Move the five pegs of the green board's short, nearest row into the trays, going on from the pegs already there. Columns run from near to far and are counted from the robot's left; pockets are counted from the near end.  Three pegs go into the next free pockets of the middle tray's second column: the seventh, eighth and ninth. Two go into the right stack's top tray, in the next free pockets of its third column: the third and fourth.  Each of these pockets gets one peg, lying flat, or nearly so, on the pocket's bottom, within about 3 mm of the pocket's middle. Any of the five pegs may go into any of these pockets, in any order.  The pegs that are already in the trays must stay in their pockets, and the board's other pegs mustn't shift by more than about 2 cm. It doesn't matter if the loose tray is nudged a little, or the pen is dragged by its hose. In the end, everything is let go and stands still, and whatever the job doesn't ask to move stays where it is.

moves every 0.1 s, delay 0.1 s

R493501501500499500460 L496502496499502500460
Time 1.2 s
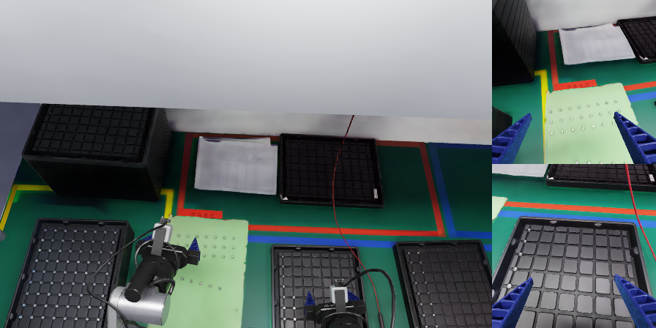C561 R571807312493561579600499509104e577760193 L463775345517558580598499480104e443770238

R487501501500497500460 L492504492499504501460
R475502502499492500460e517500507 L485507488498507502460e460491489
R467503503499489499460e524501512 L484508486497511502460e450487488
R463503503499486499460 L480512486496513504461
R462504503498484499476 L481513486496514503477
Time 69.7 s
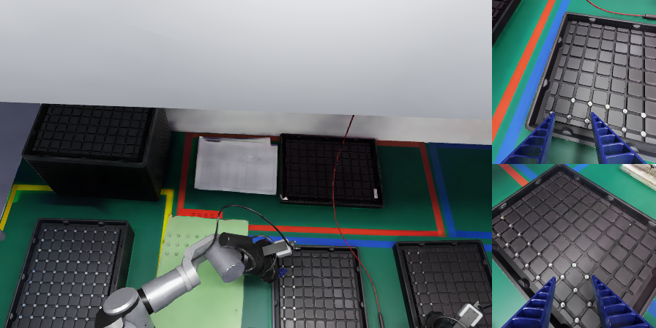C561 R656803290550571551572500430047e603749194 L543809333570570514520500402046e444746284

done
